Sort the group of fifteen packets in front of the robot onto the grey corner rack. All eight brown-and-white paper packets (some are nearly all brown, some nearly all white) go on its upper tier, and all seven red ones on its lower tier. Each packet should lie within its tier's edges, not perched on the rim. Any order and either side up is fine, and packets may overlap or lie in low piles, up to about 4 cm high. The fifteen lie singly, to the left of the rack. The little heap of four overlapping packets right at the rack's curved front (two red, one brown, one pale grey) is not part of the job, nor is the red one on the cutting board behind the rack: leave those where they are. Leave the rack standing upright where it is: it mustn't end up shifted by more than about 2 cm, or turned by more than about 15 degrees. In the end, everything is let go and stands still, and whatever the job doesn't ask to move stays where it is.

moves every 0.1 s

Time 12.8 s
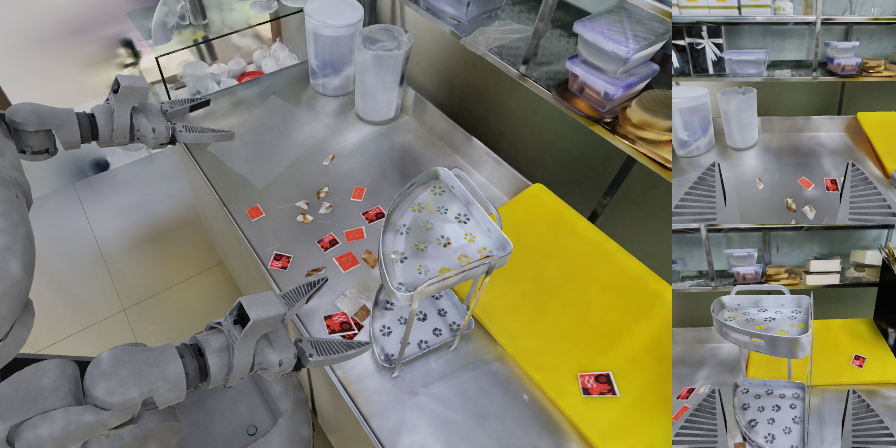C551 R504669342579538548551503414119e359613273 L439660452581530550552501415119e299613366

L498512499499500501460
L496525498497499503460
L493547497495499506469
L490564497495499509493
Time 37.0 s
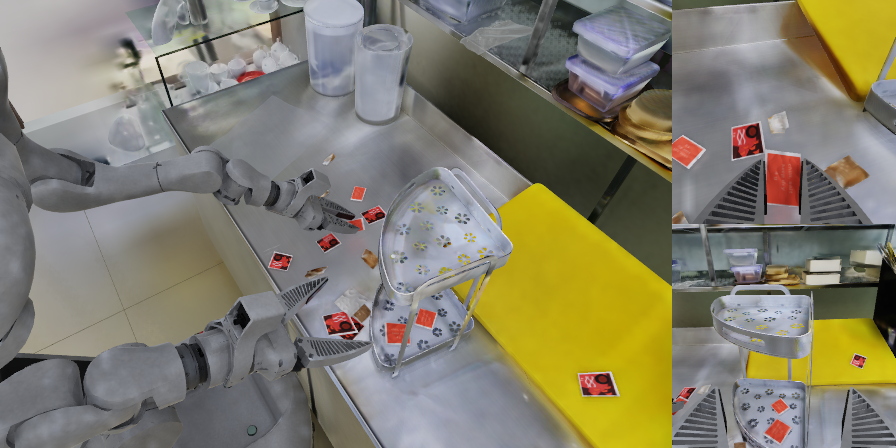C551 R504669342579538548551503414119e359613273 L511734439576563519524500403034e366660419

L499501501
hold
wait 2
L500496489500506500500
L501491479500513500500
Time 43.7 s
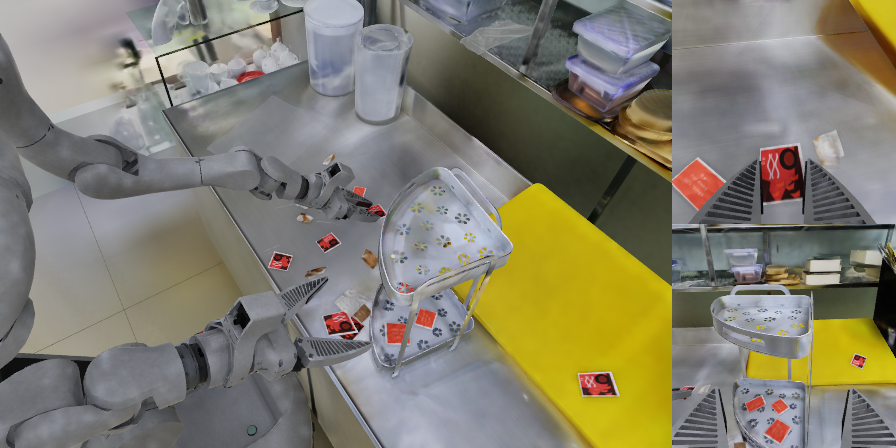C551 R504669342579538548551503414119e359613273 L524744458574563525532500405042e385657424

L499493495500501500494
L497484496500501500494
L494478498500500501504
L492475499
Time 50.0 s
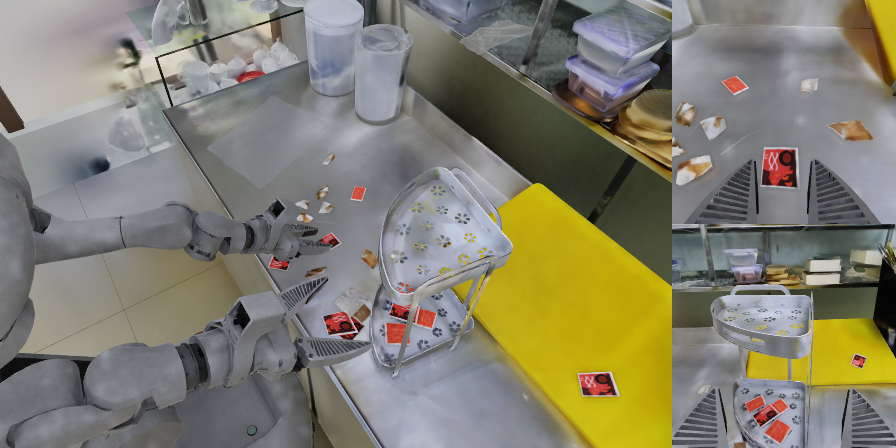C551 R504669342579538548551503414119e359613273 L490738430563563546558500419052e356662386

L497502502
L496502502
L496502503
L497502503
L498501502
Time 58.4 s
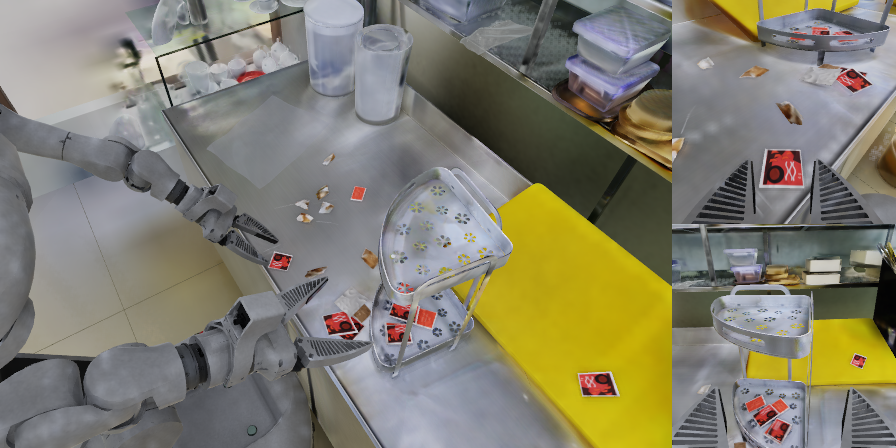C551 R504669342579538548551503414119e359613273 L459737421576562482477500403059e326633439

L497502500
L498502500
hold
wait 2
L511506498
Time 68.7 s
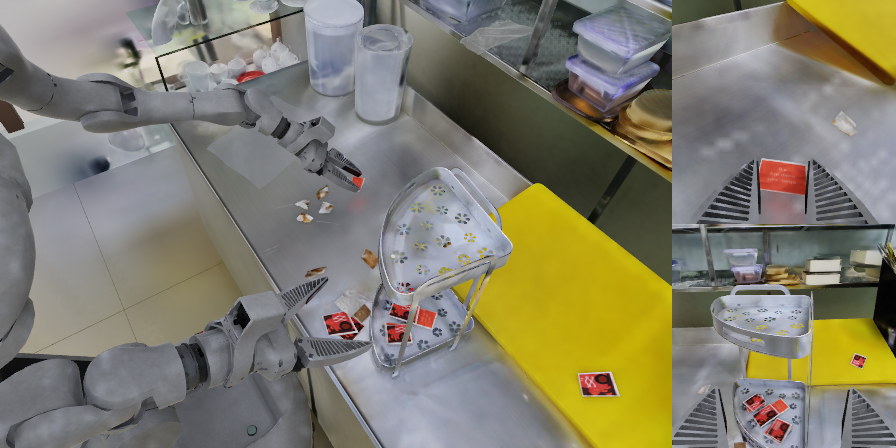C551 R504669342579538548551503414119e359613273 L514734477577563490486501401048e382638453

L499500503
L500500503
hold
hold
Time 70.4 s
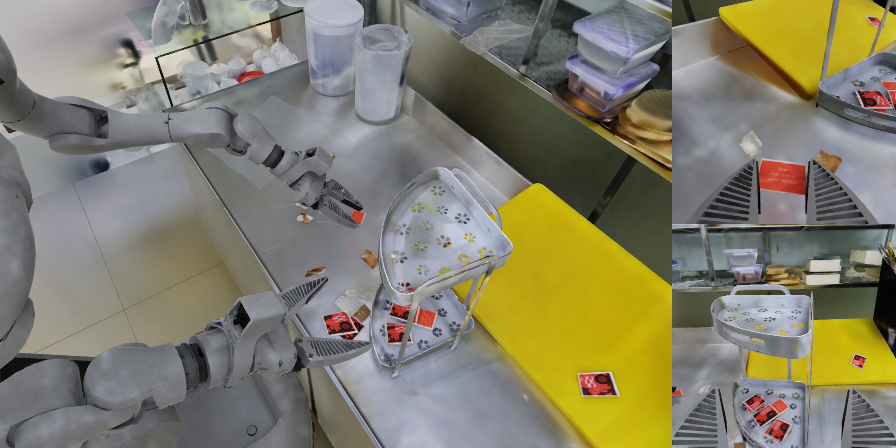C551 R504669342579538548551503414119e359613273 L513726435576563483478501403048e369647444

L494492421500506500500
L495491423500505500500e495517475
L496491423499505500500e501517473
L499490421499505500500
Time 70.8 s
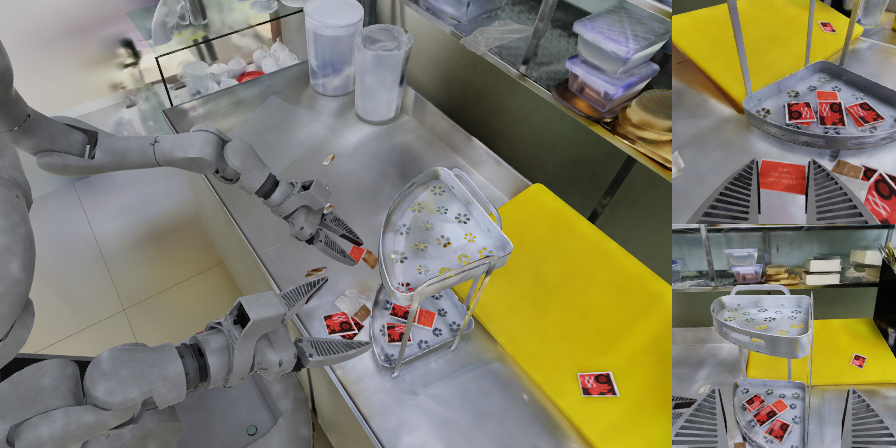C551 R504669342579538548551503414119e359613273 L511722405575563478471501404048e369653435

L512492433499504500500
L525493444499503500500
L544495461
L557497470
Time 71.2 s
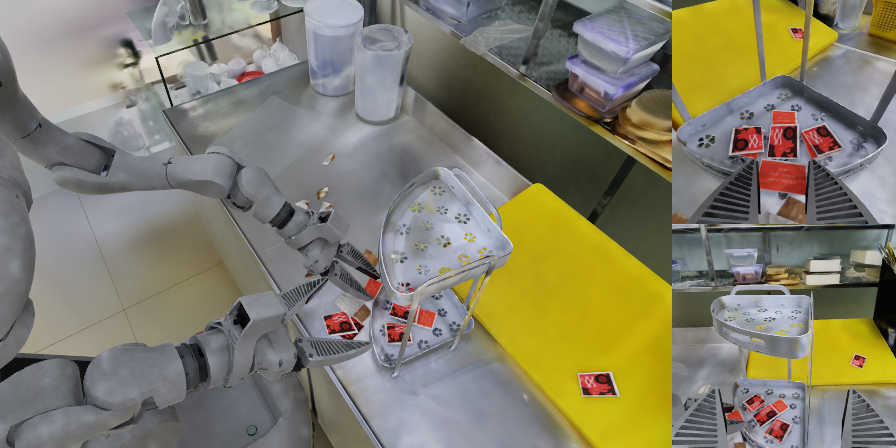C551 R504669342579538548551503414119e359613273 L522722384573563475467500405048e381656427

L553505481
L544511485
L526519491
L515520494
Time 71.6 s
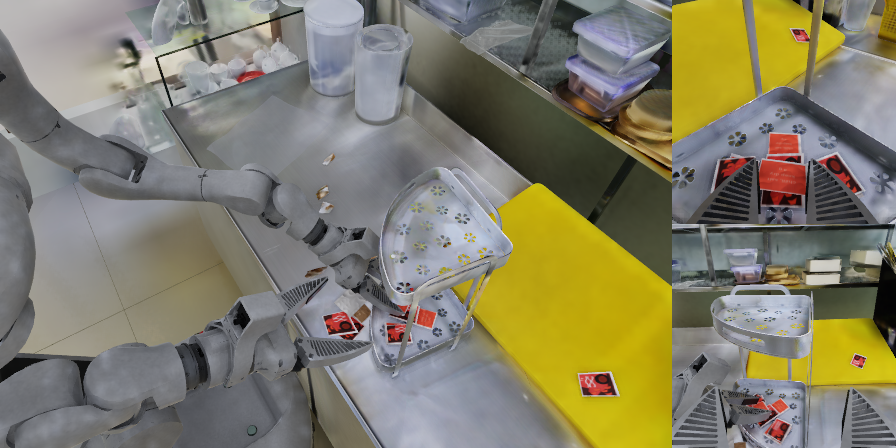C551 R504669342579538548551503414119e359613273 L536729380574563475468500405048e396654422

L506513497501501500514
L503503498501501500511
L502498498501501499506
L501499498
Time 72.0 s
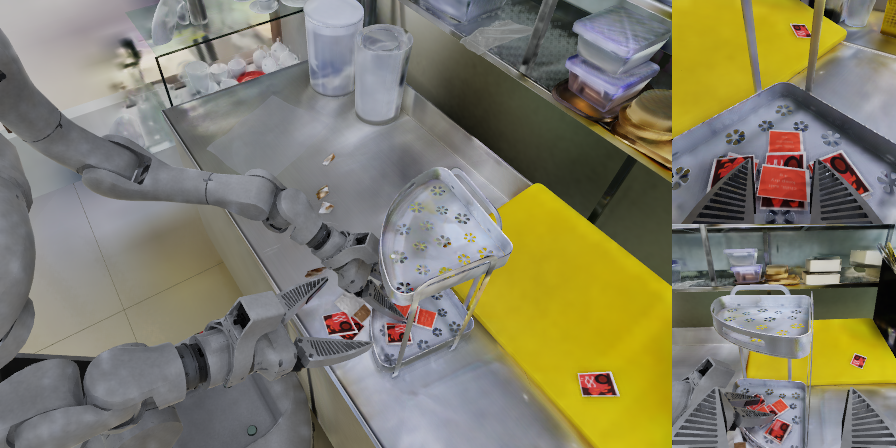C551 R504669342579538548551503414119e359613273 L537731379574563475467500405058e398654421

L500499498
hold
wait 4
L497490500
L495479501
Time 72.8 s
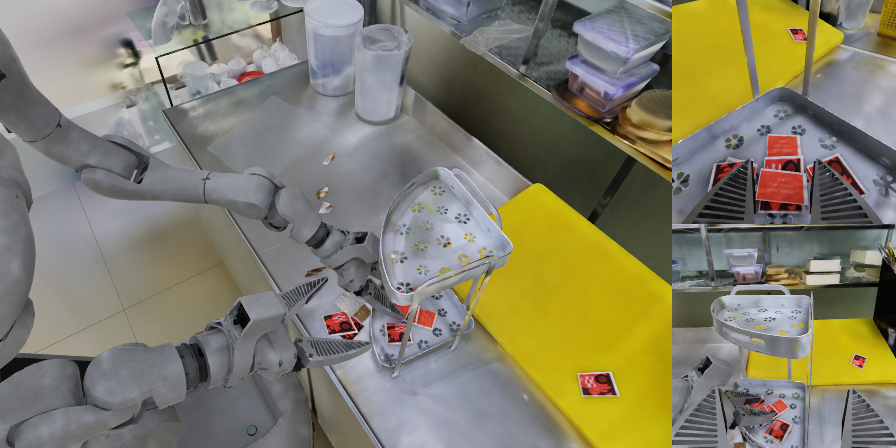C551 R504669342579538548551503414119e359613273 L537727379574562475466501406058e396654422

L484477506
L475479511
L459490515499500501492
L449498518499500501492
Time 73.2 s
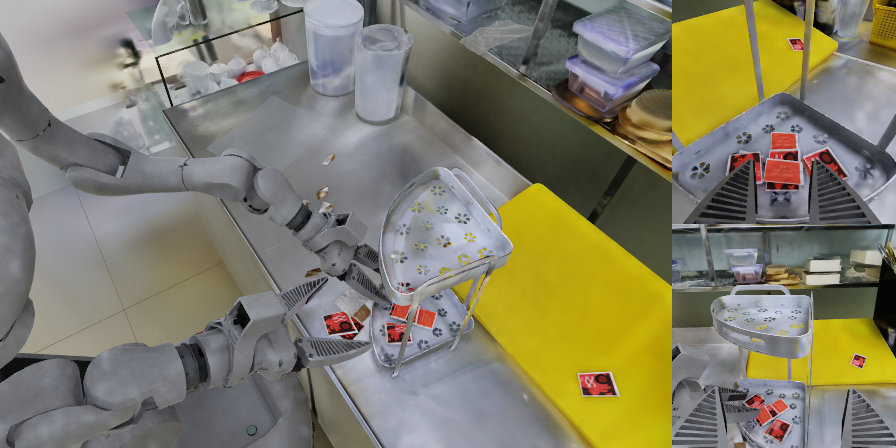C551 R504669342579538548551503414119e359613273 L529719382574562474466501406055e387656426

L452508526500502502500
L459512531500504502500
L477517543500508500500
L488522549500511500500
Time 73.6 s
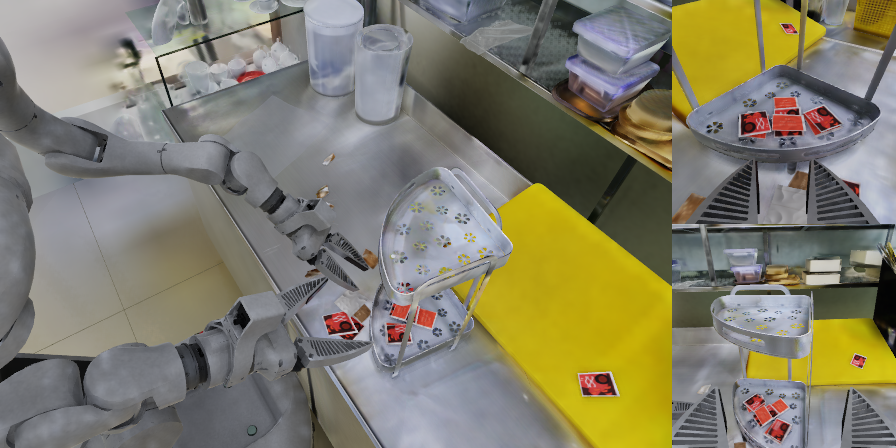C551 R504669342579538548551503414119e359613273 L512725395570563466457499410050e374652437

L501524559501511500500
L510522560501512499500
L513520555501512499500
L514517554501511499500
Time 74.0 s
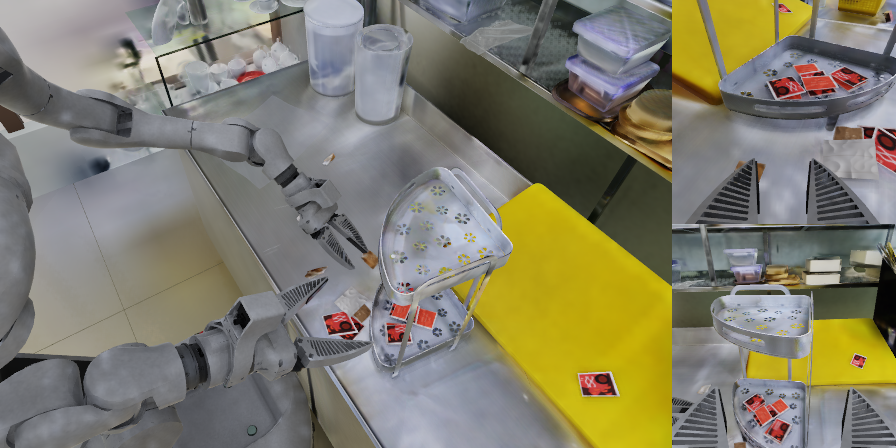C551 R504669342579538548551503414119e359613273 L513736416563563454442499419050e384643447

L513510540501508499500
L513504529501505498500
L509500513500503499500
L506497505
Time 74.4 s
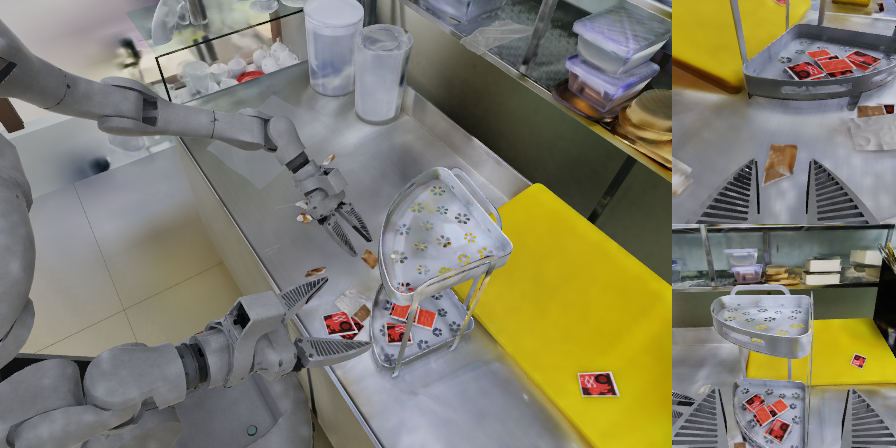C551 R504669342579538548551503414119e359613273 L516739426560563450436500423050e396638449

L503497500
hold
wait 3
L509506493
L518512486
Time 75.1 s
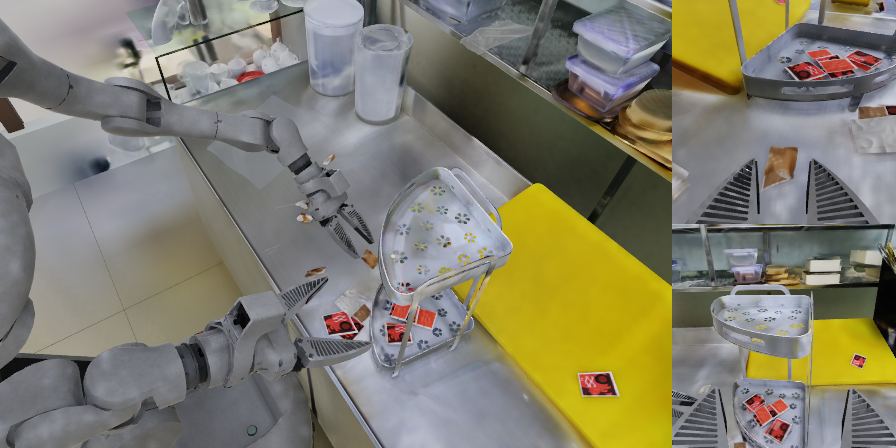C551 R504669342579538548551503414119e359613273 L518741424559563450436499423050e399637448

L517509488
L512505494
L506504499
L504502500
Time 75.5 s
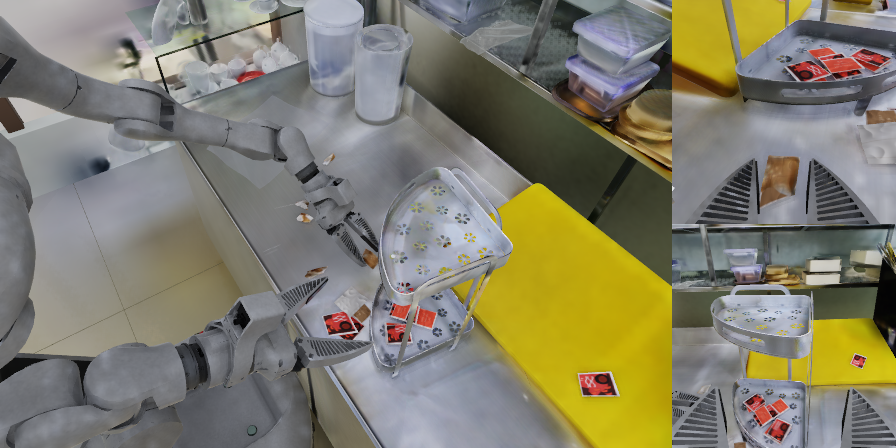C551 R504669342579538548551503414119e359613273 L521743421559563450436499423050e407636444

L502501501
L501501501
L501501501
L501501501
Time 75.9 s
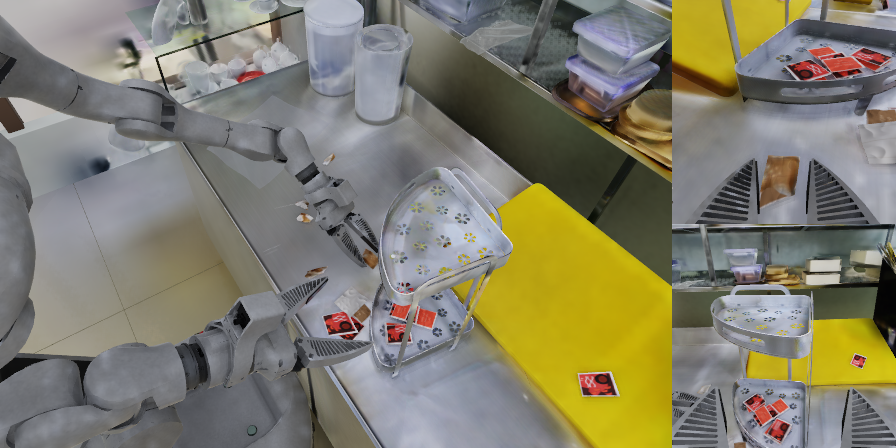C551 R504669342579538548551503414119e359613273 L521744421560563450436500423050e408636443

L502501502501499499492
L502500502501499499492
L499501501500500500491
L499503502500500501495
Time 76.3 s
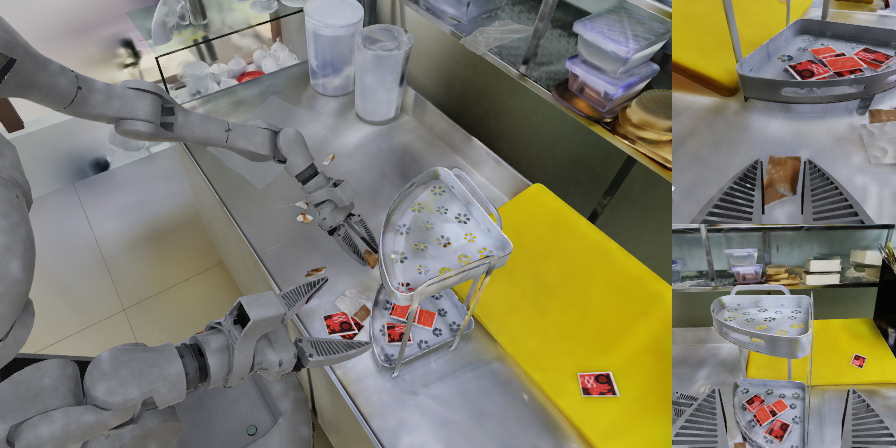C551 R504669342579538548551503414119e359613273 L522744421560563450436500423038e407636443

L500501501500500500479
L500500500500500500482
L500501500500500500487
L499501501500499500489
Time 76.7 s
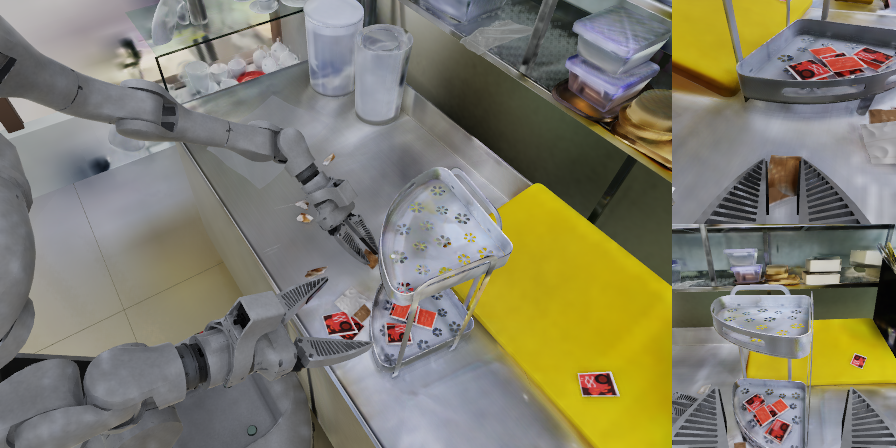C551 R504669342579538548551503414119e359613273 L522744421560563450436500423030e408636443

L500500501500500500489
L499501501500500500489
hold
hold
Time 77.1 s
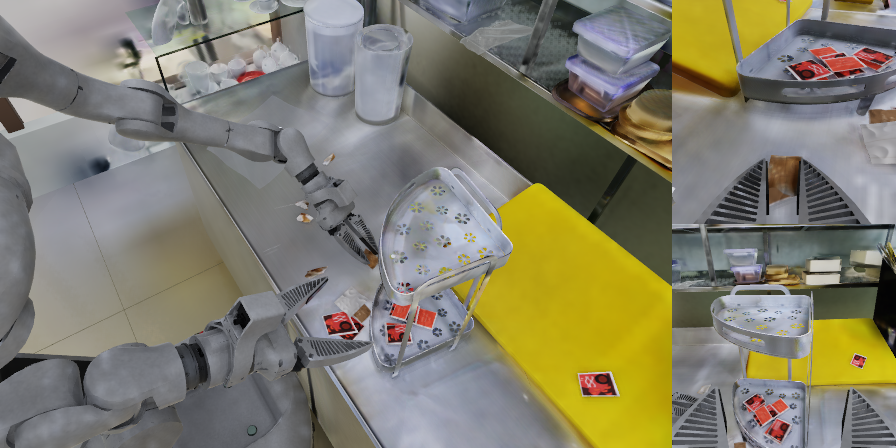C551 R504669342579538548551503414119e359613273 L522744421560562450436501423030e407636444

L499492501
L498483502
L496476505
L493473505
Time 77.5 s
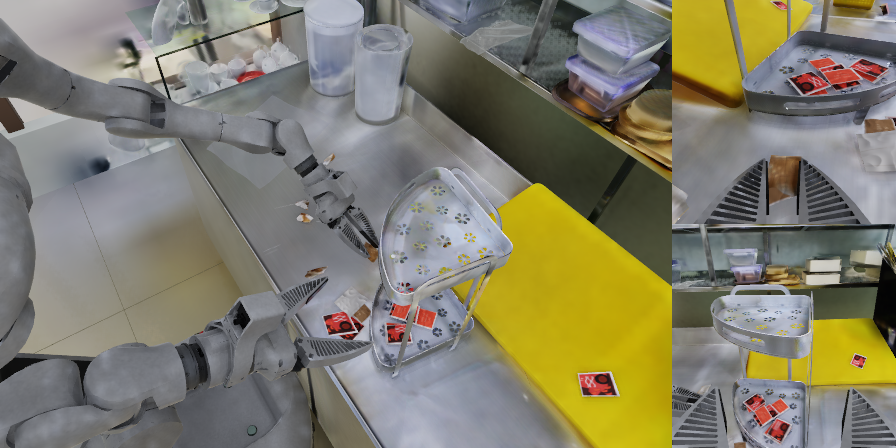C551 R504669342579538548551503414119e359613273 L522738422560563451436501423030e401637447

L494483502
L496496500
hold
hold
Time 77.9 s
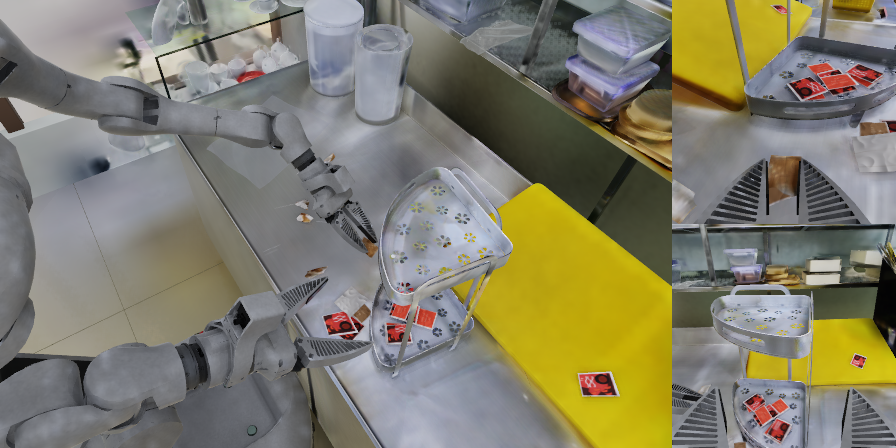C551 R504669342579538548551503414119e359613273 L520734423560563451436501423030e396637449

L500498499
L500498499
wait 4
L499489497499499499507
L498478494
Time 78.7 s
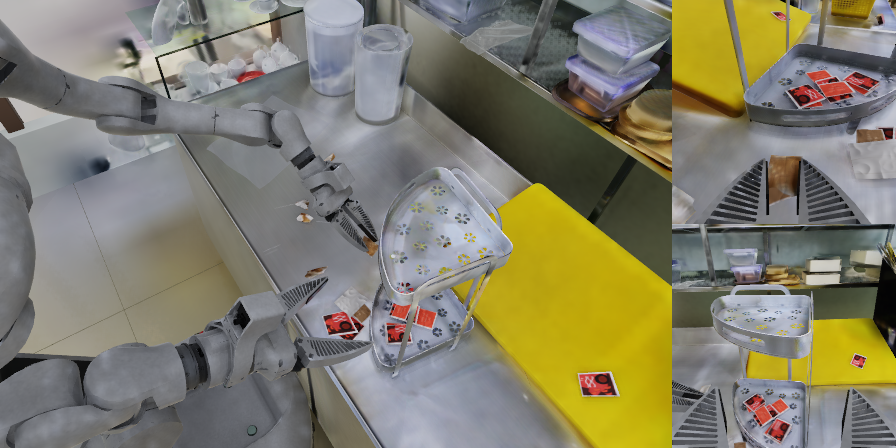C551 R504669342579538548551503414119e359613273 L520730421561561450436500423030e393638450

L494460491498499497500
L492445488497498496500
L489440486497497496500
L488440484496497496500
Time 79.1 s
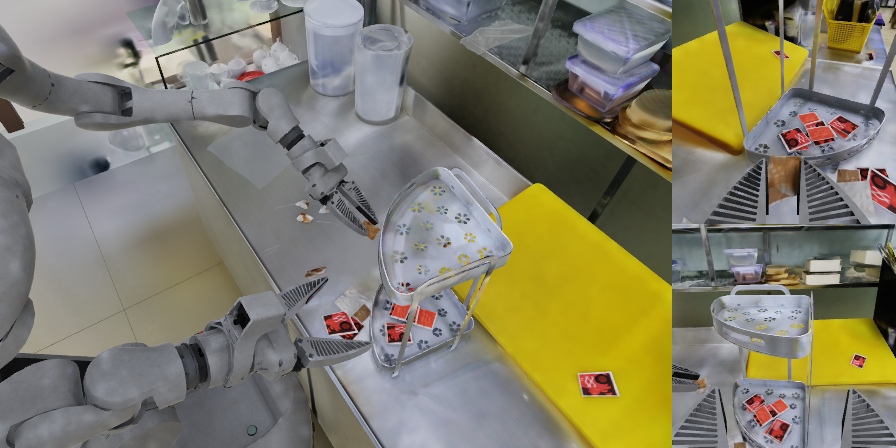C551 R504669342579538548551503414119e359613273 L519710417566556449439501421031e382638453

L487439483496498496507
L488439483497498495500
L489438483497498495500e477504497
L489439482497498496500e482505495
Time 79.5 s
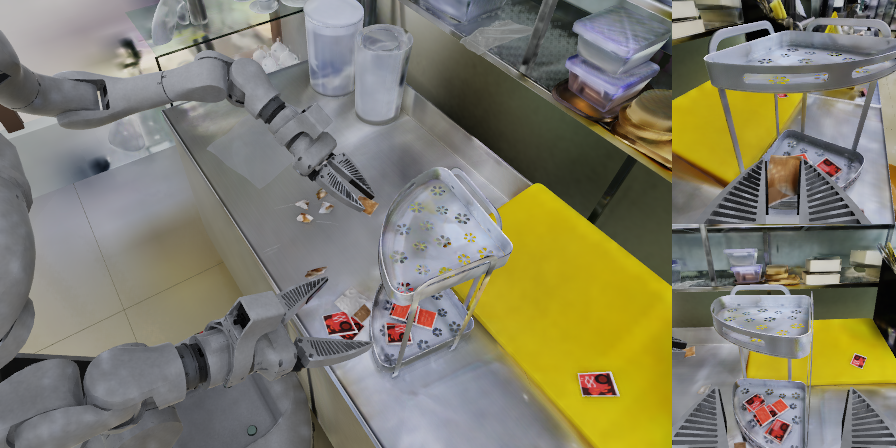C551 R504669342579538548551503414119e359613273 L515679411572546449442501419031e370638454

L489438479496498496500
L491436481496498495500
L499444479497498496500
L506452477498498497500
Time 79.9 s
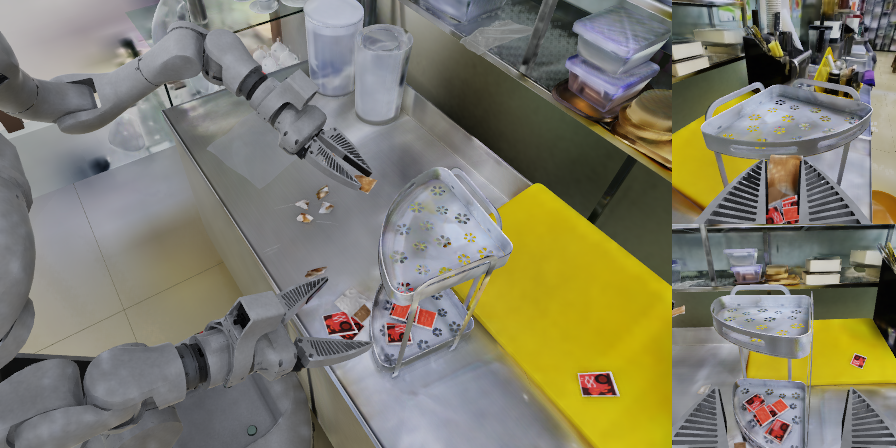C551 R504669342579538548551503414119e359613273 L512655403576540449444500417031e370639452

L520464474
L532475473
L546490467502499502500
L557499466503499503500
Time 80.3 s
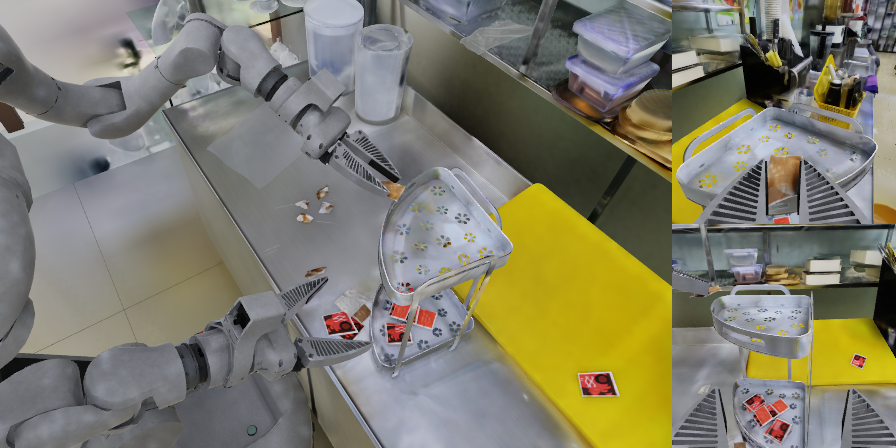C551 R504669342579538548551503414119e359613273 L526650390576541450445499417031e388640449

L559508465504500504500
L559516467505499505500
L553523470505499506500
L548526471505500507500
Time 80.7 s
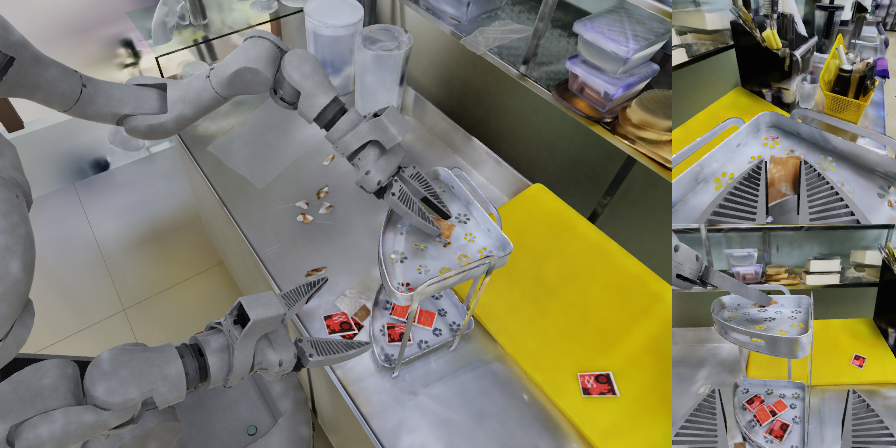C551 R504669342579538548551503414119e359613273 L547660377571552453445499416031e412634442

L536519480504500505500
L525510486503500502500
L513504494502500500514
L505500498501500500510
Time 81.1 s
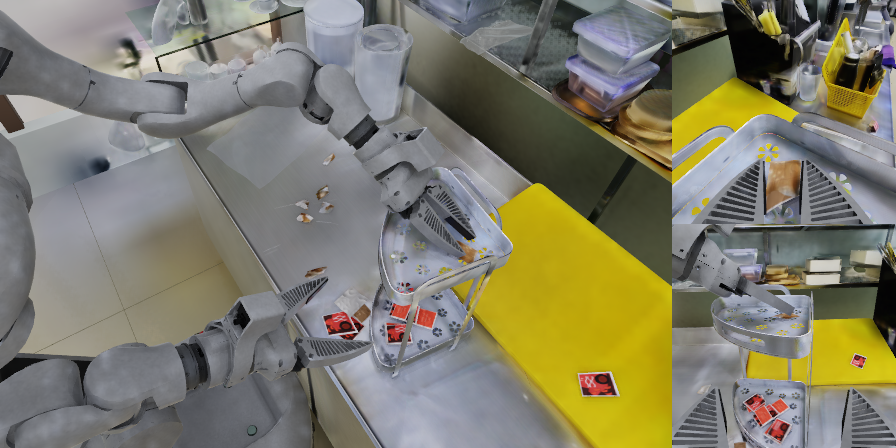C551 R504669342579538548551503414119e359613273 L555664372569555454445499417038e422628436

L503499501501500500505
hold
hold
hold
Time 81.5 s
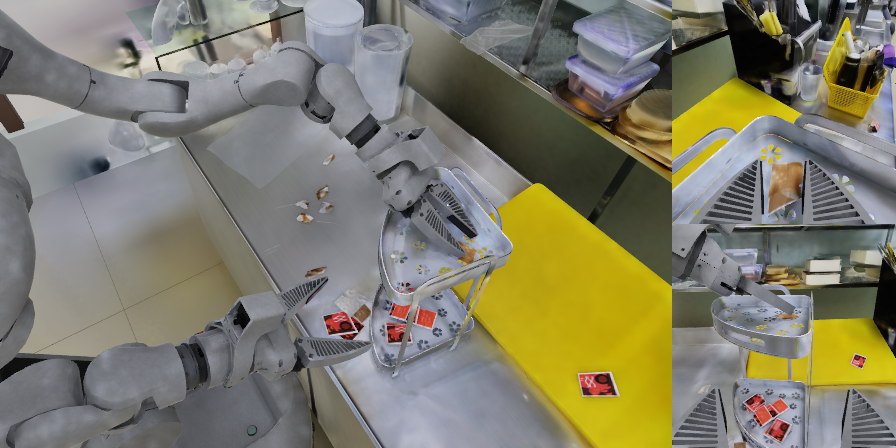C551 R504669342579538548551503414119e359613273 L556664372569556454445500416041e423628436

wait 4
L492494505499500498500
L484487510498500497500
L468477522496499495500
L456470528495500493500
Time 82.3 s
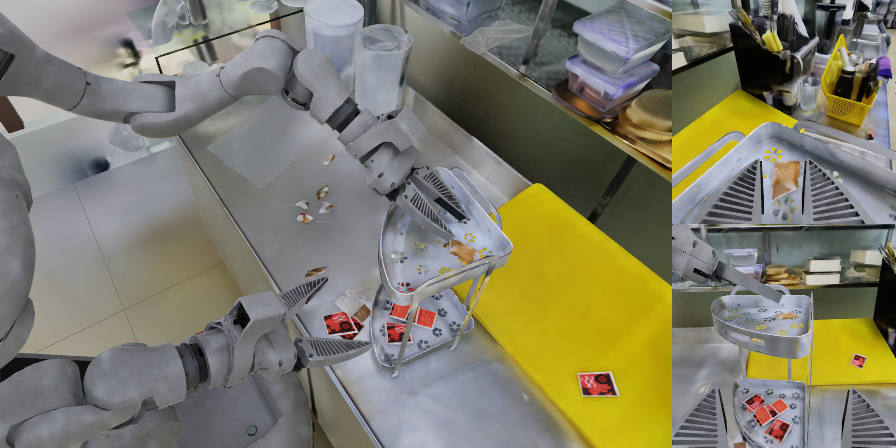C551 R504669342579538548551503414119e359613273 L548655377573549452445501417041e413633442

L447476534496500493500
L442484536496500495500
L440494537496499496500
L440500537497499497500
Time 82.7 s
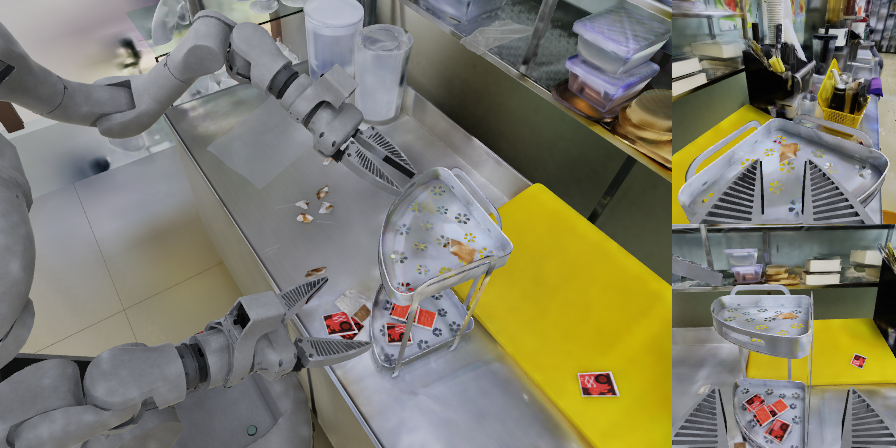C551 R504669342579538548551503414119e359613273 L526646393578539450446501416041e388640449

L451513533499497499500e433505508
L463522531500494500500e442503501
L480537531500489502500
L491549530501486504500
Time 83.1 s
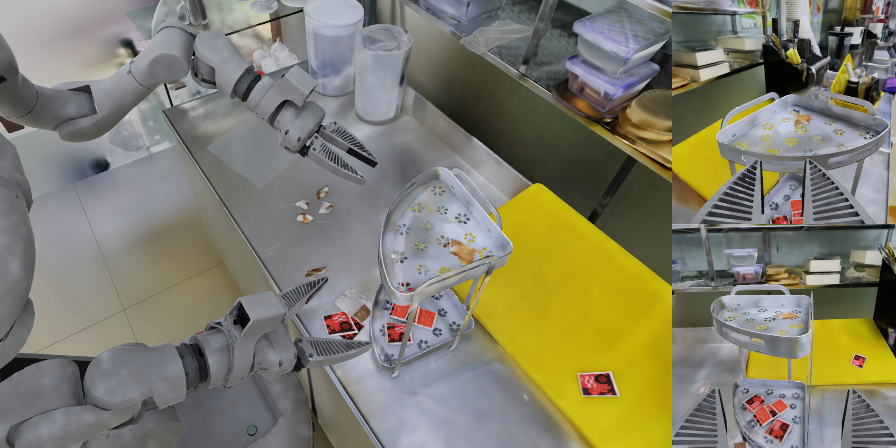C551 R504669342579538548551503414119e359613273 L514656406583539460456501410041e367643449

L502557529501484505500
L510560529501482505500
L512564526501481506500
L512563527500481506500
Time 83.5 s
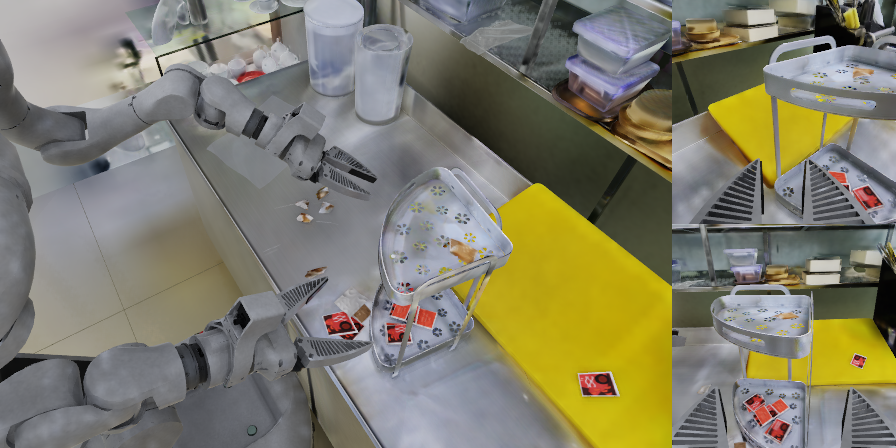C551 R504669342579538548551503414119e359613273 L518680419587547483480502402041e365650439

L512562527499481506500
L513562527499481506500
L514562526499481506500
L514562527499481506500
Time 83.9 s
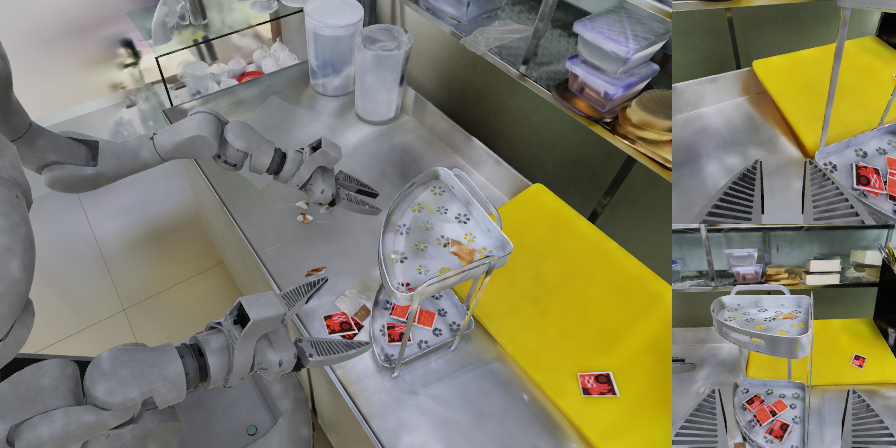C551 R504669342579538548551503414119e359613273 L523706431584554507508501400041e371657427

L514561526498481505500
L516559527498481505500
L515554524498483505500
L515547522498484504500
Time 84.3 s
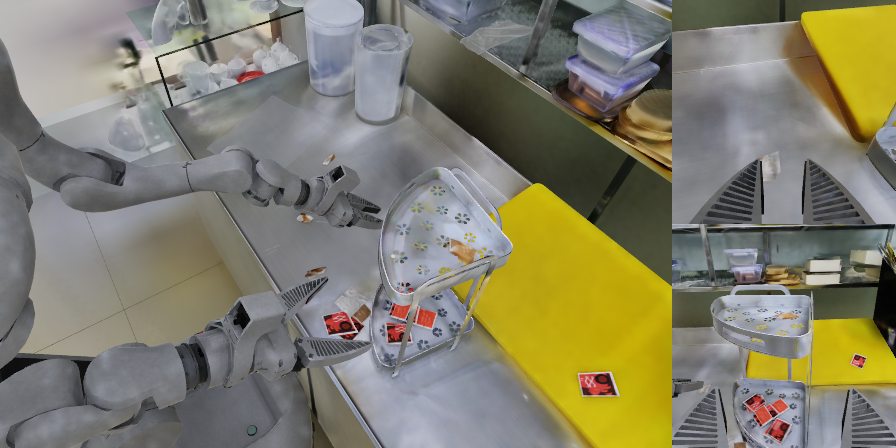C551 R504669342579538548551503414119e359613273 L528731441575561526532501405041e383659417

L511533519499488502500e530497485
L508521512499492501500
L505509505499496500500
L502501503
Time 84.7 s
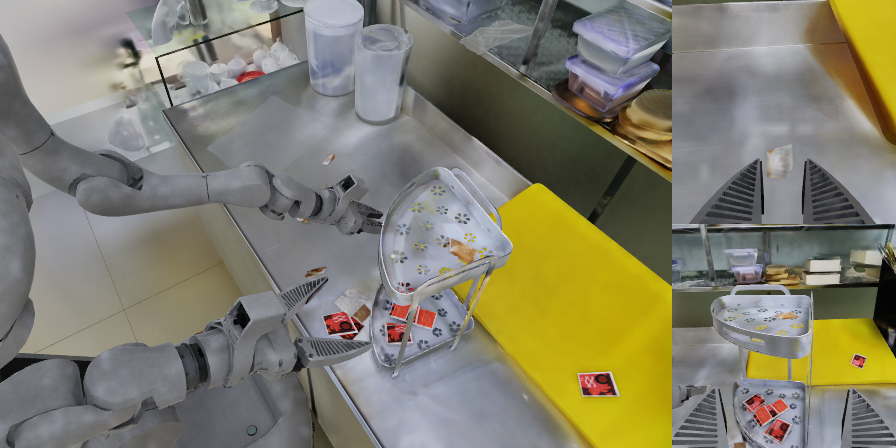C551 R504669342579538548551503414119e359613273 L531738444571563532541500409041e391658414

L500499504
L499499504
L499499504
L499500504
L499500503
